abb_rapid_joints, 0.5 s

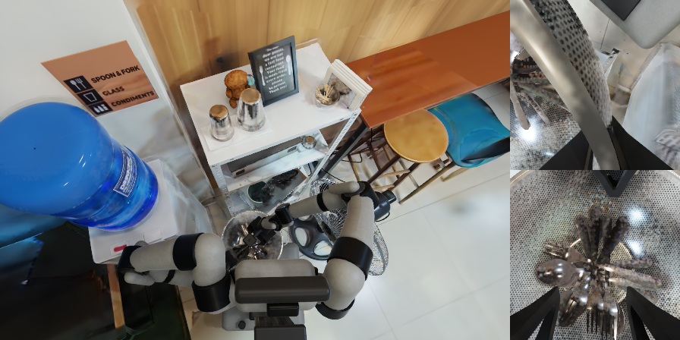R joints -66 22 -115 -102 14 10 -26, 165 40 -469, -34 36 -87, 73 68 -1, 55. L joints -26 64 -117 -112 -70 46 -13, 95 156 -545, 35 -21 -91, -53 76 -38, 11. Camera 36 56 680, 36 -2 -93, -3 -100 1
T_ROB_R: MoveAbsJ [-65.9,21.7,-114.6,-102.3,14.1,10.5,-26.4], vmax, fine, tool0;
T_ROB_R: g_MoveTo 55.1;
T_ROB_L: MoveAbsJ [-26.3,63.8,-117.2,-112.3,-69.8,46.0,-12.6], vmax, fine, tool0;
T_ROB_L: g_MoveTo 11.4;

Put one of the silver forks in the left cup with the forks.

T_ROB_R: MoveAbsJ [-61.6,20.4,-114.4,-97.3,12.6,8.4,-25.8], vmax, fine, tool0;
T_ROB_R: g_MoveTo 15.8;
T_ROB_L: g_MoveTo 0.0;
